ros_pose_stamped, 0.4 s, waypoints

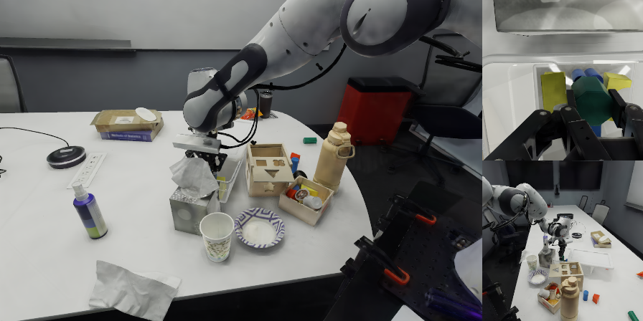R 706 117 86, -6 6 -100, 86 50 -2, 38. Camera 172 513 609, 57 -59 -57, -71 -71 3
pose: {position: {x: 0.7057, y: 0.1172, z: 0.0857}, orientation: {x: -0.498, y: -0.866, z: -0.011, w: 0.041}}
gripper: {position: 0.0384}

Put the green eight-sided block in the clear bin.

pose: {position: {x: 0.7101, y: 0.1176, z: 0.0868}, orientation: {x: -0.484, y: -0.874, z: -0.007, w: 0.037}}
gripper: {position: 0.0004}
